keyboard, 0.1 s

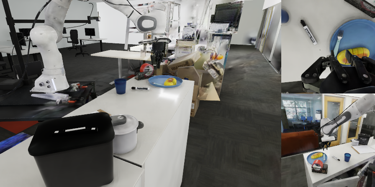R 107 278 1121, -2 100 -1, 57 2 82, 34. Camera 409, 0 38 92, 100 0 0

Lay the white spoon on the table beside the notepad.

> d2 f1 w1 x1
